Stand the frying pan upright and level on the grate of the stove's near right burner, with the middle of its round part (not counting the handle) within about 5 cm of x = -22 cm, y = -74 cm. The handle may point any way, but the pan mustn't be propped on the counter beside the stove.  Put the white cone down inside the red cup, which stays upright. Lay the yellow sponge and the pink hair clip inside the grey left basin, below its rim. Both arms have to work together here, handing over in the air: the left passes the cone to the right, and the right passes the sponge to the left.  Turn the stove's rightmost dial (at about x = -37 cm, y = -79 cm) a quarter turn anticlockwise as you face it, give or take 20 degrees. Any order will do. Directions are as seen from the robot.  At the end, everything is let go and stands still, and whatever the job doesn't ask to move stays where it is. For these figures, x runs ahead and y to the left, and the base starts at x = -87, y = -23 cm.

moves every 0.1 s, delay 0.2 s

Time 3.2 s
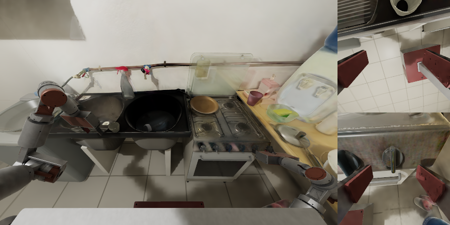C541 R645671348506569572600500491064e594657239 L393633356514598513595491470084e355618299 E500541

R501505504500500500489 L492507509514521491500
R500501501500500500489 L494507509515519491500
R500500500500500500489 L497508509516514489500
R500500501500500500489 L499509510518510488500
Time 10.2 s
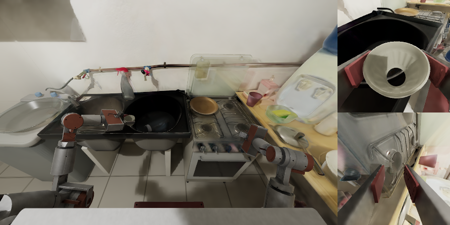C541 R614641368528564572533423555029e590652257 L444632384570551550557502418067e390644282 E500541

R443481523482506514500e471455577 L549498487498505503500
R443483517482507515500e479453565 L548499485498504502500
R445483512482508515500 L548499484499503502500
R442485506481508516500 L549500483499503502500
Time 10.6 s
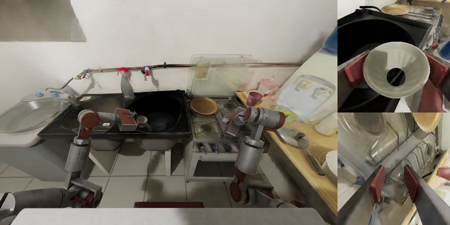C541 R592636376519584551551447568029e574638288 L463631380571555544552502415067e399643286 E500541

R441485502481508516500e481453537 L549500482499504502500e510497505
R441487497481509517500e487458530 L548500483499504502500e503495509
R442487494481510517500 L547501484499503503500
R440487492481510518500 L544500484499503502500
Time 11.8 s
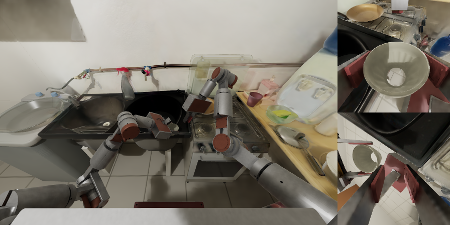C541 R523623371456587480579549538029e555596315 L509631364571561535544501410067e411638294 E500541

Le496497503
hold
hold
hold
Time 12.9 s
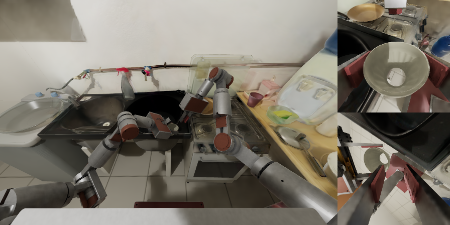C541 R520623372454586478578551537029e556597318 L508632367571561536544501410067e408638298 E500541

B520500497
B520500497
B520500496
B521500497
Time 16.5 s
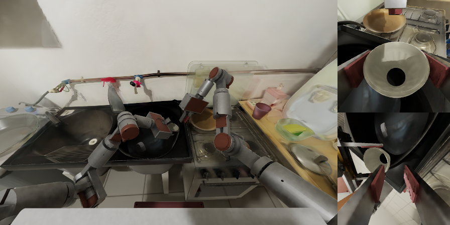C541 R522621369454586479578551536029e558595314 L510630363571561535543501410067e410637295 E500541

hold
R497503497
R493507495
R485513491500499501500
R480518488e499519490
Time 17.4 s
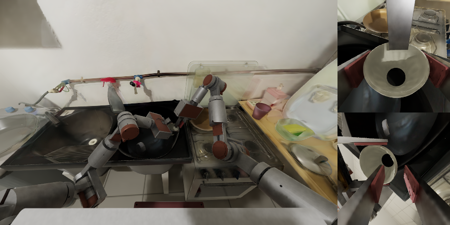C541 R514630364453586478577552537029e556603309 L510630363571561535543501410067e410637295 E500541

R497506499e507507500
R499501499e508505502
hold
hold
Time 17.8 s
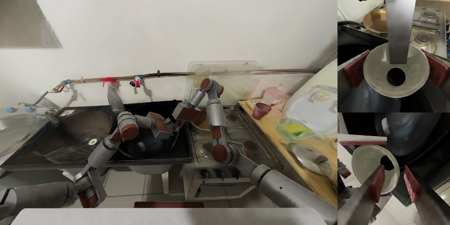C541 R512632363453586478577552537029e557605308 L510630363571561535543501410067e410637295 E500541

R500500500500500500495
R500500500500500500495
R500500500500500500489
R500499500500500500489
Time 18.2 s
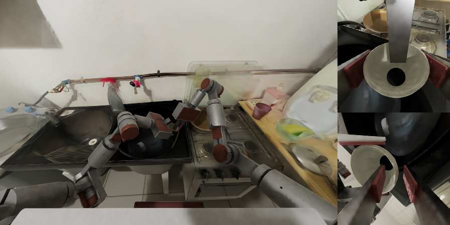C541 R512632363453586478577552537026e558605309 L510630363571561535543501410067e410637295 E500541

R500499500500500500489
R500500500500500500491
R500500500500500500493
R500500500500500500495
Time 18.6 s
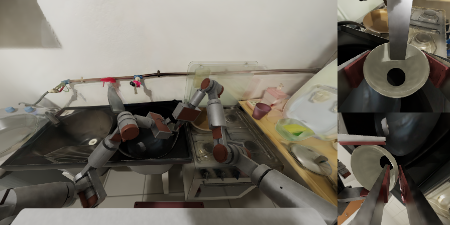C541 R512632363453586478577552537009e558605308 L510630363571561535543501410067e410637295 E500541

R500500500501500500495
R500500500501500500495
R500500500500499500495
R500500500500500500505
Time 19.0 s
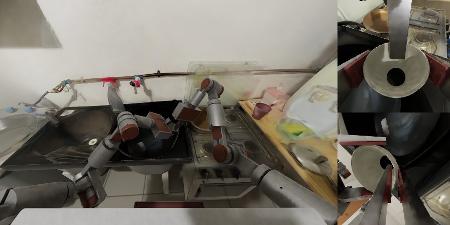C541 R512632363453586479577552537007e558606308 L510630363571561535543502410067e410637295 E500541

hold
hold
hold
hold
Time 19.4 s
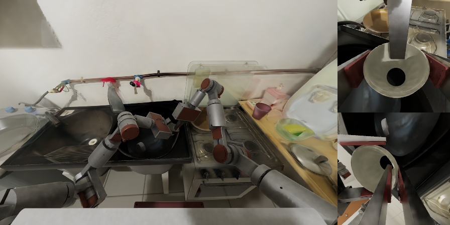C541 R512632363453586479577552537007e558606308 L510631363571561535543501410067e410637295 E500541

L500500500499501500517
L500500500499501500517
L500499501500500500507
R500499500500500500505
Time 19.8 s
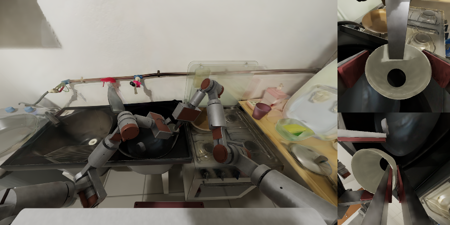C541 R512632363453586479577552537005e558606308 L511630363571561534543501410080e410636295 E500541

hold
hold
R506499503 L498498499
R511497505 L495495497
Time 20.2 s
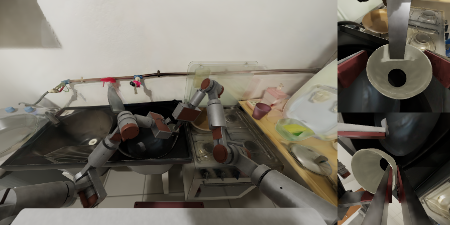C541 R512632363453586479577552537005e558606309 L511630363571561534543501410084e409636295 E500541

R524494510 L489490495
R535492514e530497517 L483486493e479493509
R548489519499506499500e537499517 L479482498504498504500e478488515
R557488521499511498500 L476480505507496508500
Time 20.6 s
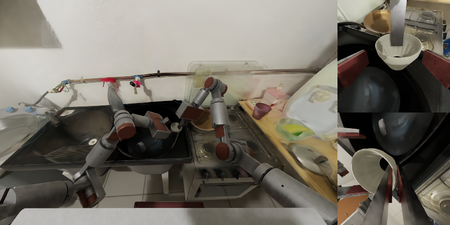C541 R519631366453586479577552537005e562605311 L507627362571561534543500410084e408635296 E500541

R561486521499519498500 L478480514510494512500
R562486519498525497500 L480482521512492515500
R563487518498527496500 L481481523514491516495
R563486519498527496500 L480480524514491516495
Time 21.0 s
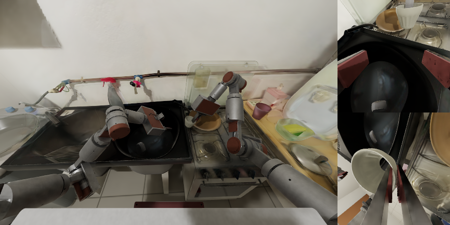C541 R546625375452587490586549514005e578605317 L497619366557567548549520415084e403628305 E500541

R562486519498527496500 L480480524514491516489
R562486518499527496500 L480480524514491517489
R563486518499527497500e532494507 L480479524514491517489e516485511
R563486518498527497500e533491507 L480479524514491516491e518490506
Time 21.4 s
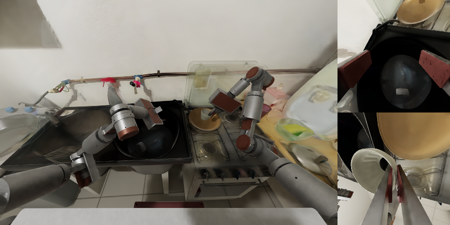C541 R572620383456590506587544477005e589604320 L488611376532566568551549429071e406619313 E500541

R564485518498526496500 L480480523514491516495
R563485518498527496500 L479480524514491517500
R563485518498527496500 L480479524514491517500e512492504
R563485518499527496500 L480479524514491516500e514498500
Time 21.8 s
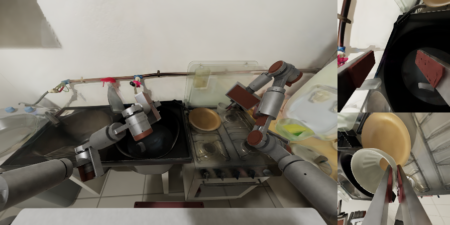C541 R599614391466592519572538442005e601600323 L479603386507555583545573448062e411613317 E500541

R564486518499526496500 L481481522513490515500
R563488517498524497500 L480482523514490516500
R564491515498522497500 L481483526514491517500e502493494
R564493514499520497500 L481487527514491517500e505498486
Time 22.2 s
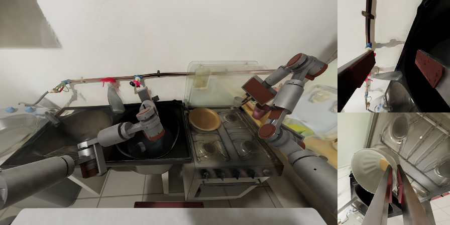C541 R625609399480594527546533418005e612592324 L470595396483535592530591471062e414609318 E500541

R564496513499518497500 L485493525512492515500
R564498512499516498500e545476488 L487496525511492514500
R556499510499512498500e537475489 L489496522510494512500e507490489
R548499508498509499500 L492498517507495509500e508491487
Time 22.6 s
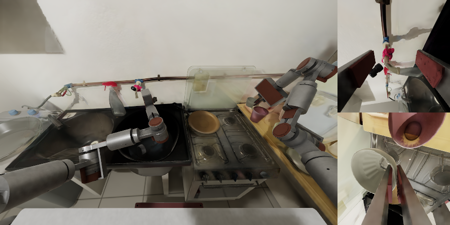C541 R650616406491595530522532408005e623589324 L461600411466511593509599492062e412614318 E500541

R531499505498506500500 L496499510504497505500
R518498503498504500500 L498499506503498504500
R508497502 L499499503e505495491
R502497501 Le504503493
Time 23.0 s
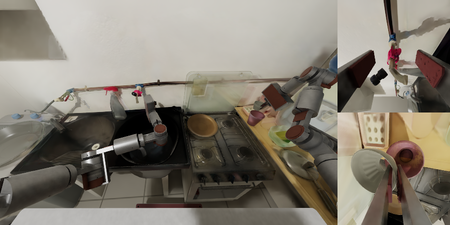C541 R666626414495595529515530406005e635590326 L460609418459500591500600500062e418619315 E500541

hold
hold
hold
R499504496498500500500 L497499503
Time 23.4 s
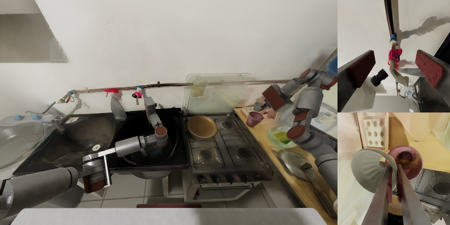C541 R664631407496595530512530405005e630593319 L457614415460499592499600500062e414623311 E500541

R498509492497500500500 L494499506
R496518486495500499500 L488499512e498507493
R494526480493500499500 L484499518e498509492
R496528487495500499500 L482500520
R499528497 L482498521
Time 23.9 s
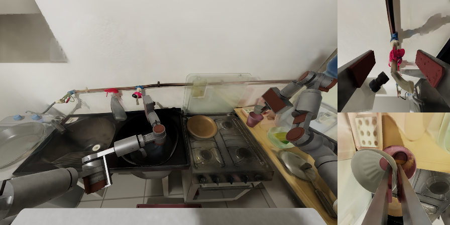C541 R663637401497597523512524404005e630596318 L453613420460499592500600500062e413624311 E500541

R500524500 L486498518
R500520500 L491499515e502501498
R500517500 L494499514e505502497
R499515500 L494501514
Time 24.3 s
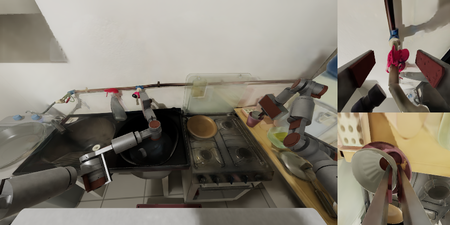C541 R663646400498598522512522403005e630601316 L448613426460499592499600500062e411623311 E500541

R499513499 L495500511
R500511499 L496499509
R500506500 L498499505
hold
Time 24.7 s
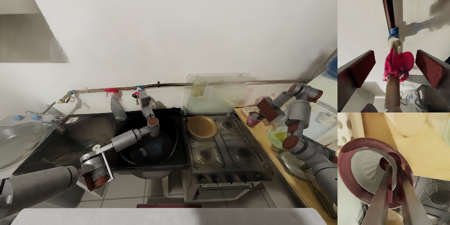C541 R663653400498598521512522403005e629603315 L445613432461499592499600500062e412623312 E500541

hold
hold
L500500500500500500495
L500500500500500500495
L500500500500500500489
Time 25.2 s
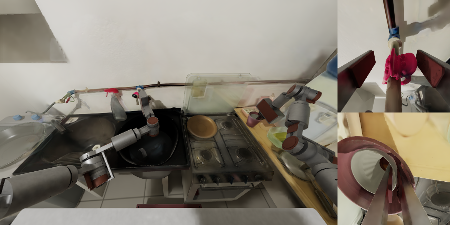C541 R663654400498598521512521403005e629604315 L445613432460499592499600500059e412622312 E500541

L499500500500500500489
L500500500500500500489
L500500500500500500489
L500499500500500500489
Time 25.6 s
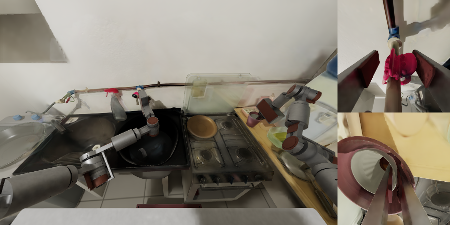C541 R663654400498598521512521403005e629604315 L445613432460500592499600500047e412622312 E500541

L500500500500500500489
L500499500500500500489
L500499500500500500495
L500499500500500500495
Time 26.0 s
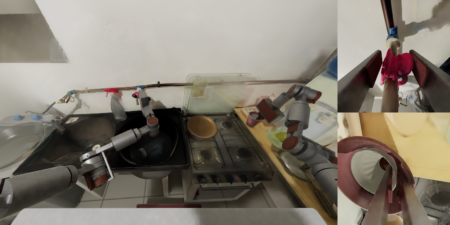C541 R663654400498598521512521403005e629604315 L445614432461500592499600500040e412622312 E500541

L500500500500500500495
L500500500500500500505
hold
hold
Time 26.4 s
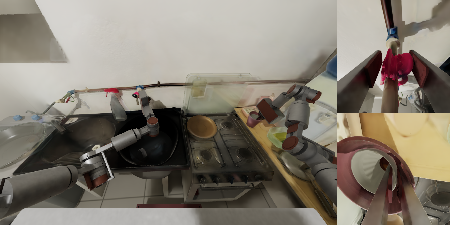C541 R663654400498598521512521403005e629604315 L445614432461500592499600500040e412622312 E500541

R500500501 L505500500
L510500500
R500499502 L515499500
R500500502 L518499500
R500500501500500500514 L522499499
R500500501500500500507 L526499497
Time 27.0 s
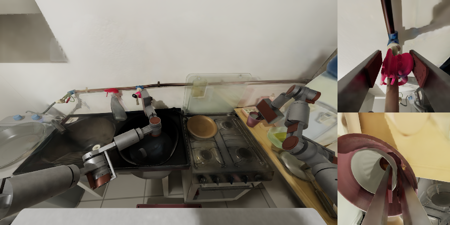C541 R663654401498598521512521403005e629603315 L451613433461500592499600500040e417620312 E500541

L525500489500500498500
L522501481499499497500
R500497500 L511503464499497495500
R500495500 L502504449499496492500
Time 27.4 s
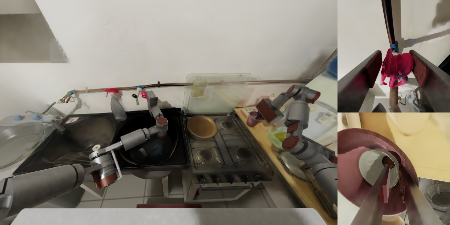C541 R663654401498598521512521403012e629603315 L460613428460501592502600500040e424621310 E500541

R500489500 L498507441498496490500
R500484500 L498507438498495490500
R500480501 L492510445498494488500
R500478500 L485512452498494487500
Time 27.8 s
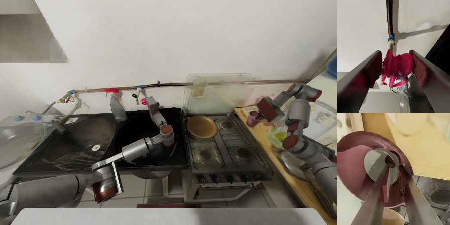C541 R663651401498598521512521403012e629602316 L461614408455507589513599499040e426628302 E500541

R500477500 L474517466497493485500
R500477501 L464522477497492482500
R502479499 L452526488497490480500
R504481496 L445529496496489478500e475509496
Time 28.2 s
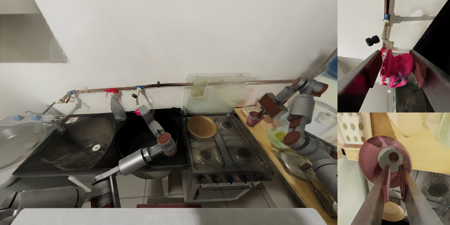C541 R662642401497598521512521403012e629598317 L453619390450519584534594499040e425637292 E500541

R510490489498501499500 L443529499496489478500e469506501
R516497482496502497500 L443528499496489478500
R521501476495503496500 L444529498496489478500
R523504472495503496500 L444530497497490479500e465506496
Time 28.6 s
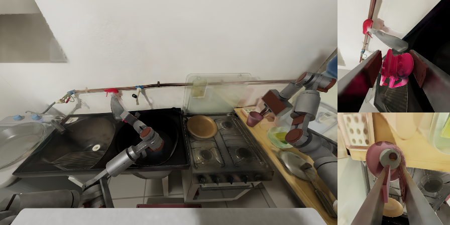C541 R665636397499598519511519402012e631597318 L426632388447543573566575503040e413642289 E500541

R526505470495503496500 L445531496497490480500e459505496
R527506468494504496500 L445531495496491481500
R527505468494504496540 L447532494497491481500
R526505470494503496540 L447533492497491482500
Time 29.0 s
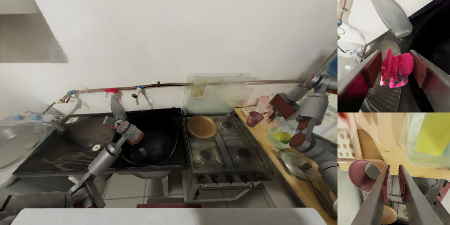C541 R674637386505599512508512401012e635600314 L406643387452560564583555510040e402645286 E500541

R523504474495503496540 L449535490497492483500e470507481
R520504477496502497533 L450536489498492484500e469506480
R515503481497502498520 L449536488498492485500
R512502485497502498504 L451537487498493485500
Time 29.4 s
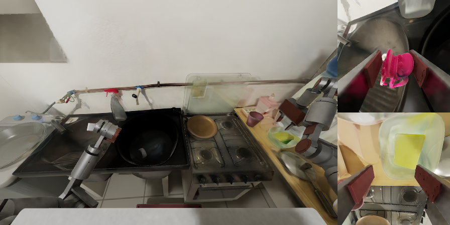C541 R684639374511599504504504400071e639603310 L384658384463574556593532519040e391648279 E500541

R508502491 L452537486498493486500
R506501494499501499500 L453537486497493486500
R503500497 L460531489498494488500
L467525491499495491500
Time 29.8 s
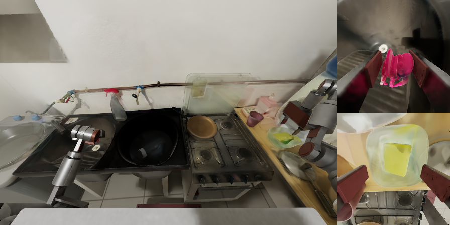C541 R688640369513599500502500400083e642605308 L363673379474583550595512529040e381650270 E500541

L479517493499497494500
L487510496499499496500
L494504499
L498501499
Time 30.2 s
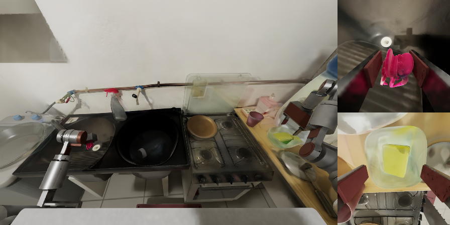C541 R689640368513599500502500400083e642605308 L351683376482587547594500534040e375650266 E500541

hold
hold
R500504500 L499505504
R500508499 L497509508498500500500
R499517498 L494519517496500499500
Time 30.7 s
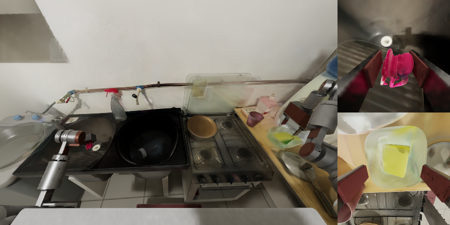C541 R689641368514599500502500400083e642605307 L350684376483587547594500535040e374649267 E500541

R499525497500502500500 L491528525495500498500
R500524497 L487537533494500497500
R502520498 L485544539493500497500
R502518499 L487548537495500498500
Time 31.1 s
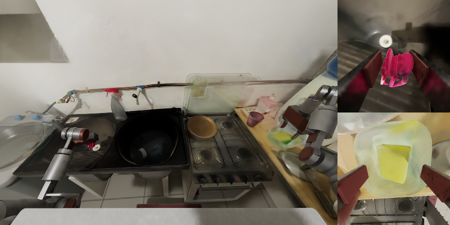C541 R690648367514599499500499400083e642609305 L347694384484590541594501535040e372645275 E500541

R502517499 L489550534
R502516500 L492544525
R502515500 L494535520
R501513500 L497526511
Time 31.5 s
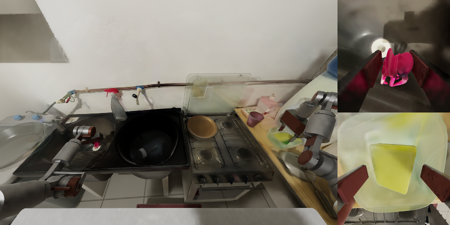C541 R692656366515599499499500400083e642612303 L341718399487593535594501534040e371634293 E500541

R501510500 L500517505
R500505500 L500513502
L501512501
L501506501
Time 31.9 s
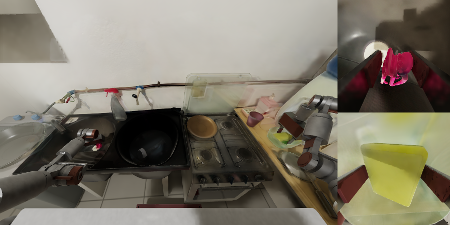C541 R692660366515599499499499400083e642613302 L339726401486593535594501534040e371629300 E500541

hold
hold
hold
R500500500500500500495 L500500500500500500530
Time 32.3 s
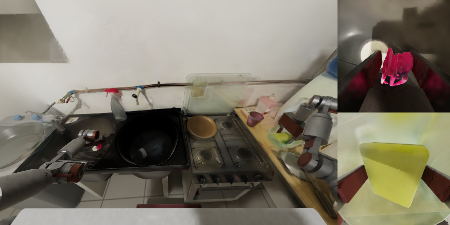C541 R692660366514599499499499400083e641614302 L339729402486593535594501534040e371627302 E500541

R500500500500500500495 L500500500500500500530
R500500500500500500489 L500500500500500500514
R500500500500500500489
R500499500500500500489
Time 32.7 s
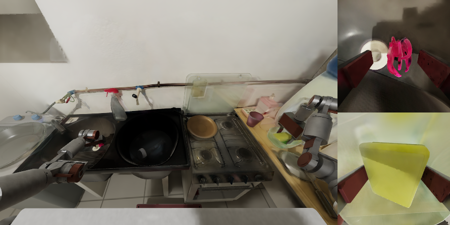C541 R692660366514599499499499400077e641614302 L340729402486593535594501534069e371627302 E500541

R500500500500500500489
R500500500500500500489
R500500500500500500489
R500500500500500500489
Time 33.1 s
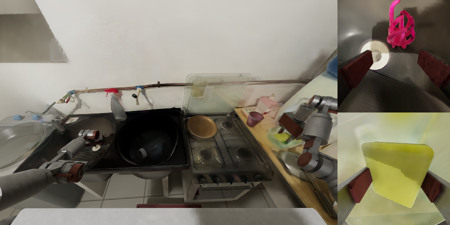C541 R692660367514599499499500400062e641614302 L340729402486593535594501534069e371627302 E500541

R500500500500500500489
R500499500500500500495
R500499500500500500495
R500500500500500500495
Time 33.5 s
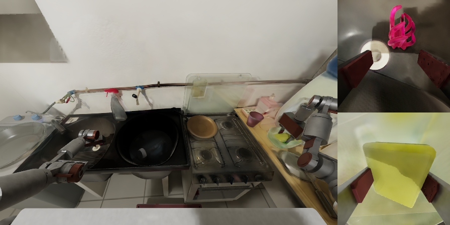C541 R692660367514599499499500400060e641614302 L340729402486593535594501534069e371627302 E500541

R500500500500500500505
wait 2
R501494500 L501494498
R500489500 L502489496
R499481499 L503479490
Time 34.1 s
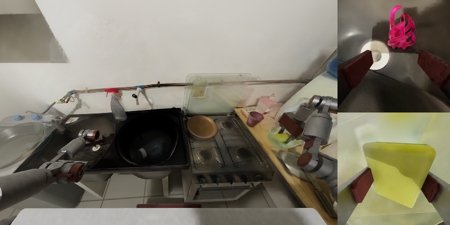C541 R692660366514599499499499400060e641613302 L340728402486592536594501534069e371628301 E500541

R499474499501500500500 L504468486
R493465498506499503500 L507455485500502499500
R488459496511499505500 L509446487501504499500
R472471494512499505500 L510441492502507499500
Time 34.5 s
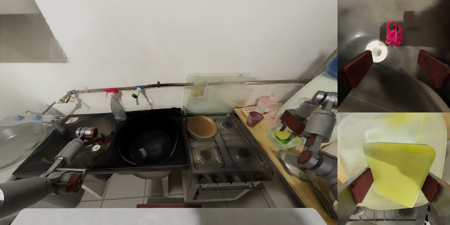C541 R689652367513599502500502400060e641612303 L343716399487592536594500533069e371634293 E500541

R457486493512499506500 L512440496503509499500
R445500493512499506500 L513439499504509499515
R440508493512499506500 L514440499504509499515
R437511494510498506500 L519445499504510498505e485493500
